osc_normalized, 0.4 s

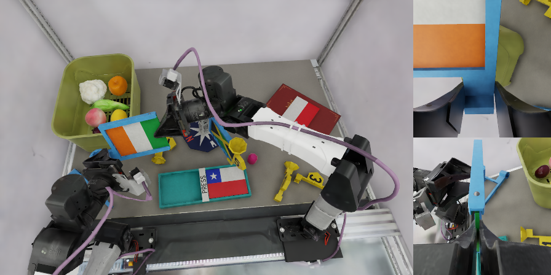R 248 145 310, -10 98 -16, 90 2 -44, 4. L 210 290 250, 89 -23 -39, -44 -17 -88, 40. Camera -33 32 816, 45 -3 -89, -7 -100 -1

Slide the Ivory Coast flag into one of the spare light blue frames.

[0.003, 0.001, -0.007, -0.010, 0.012, -0.014, 1.00, 0.006, 0.002, -0.006, 0.000, 0.000, 0.000, -0.36]
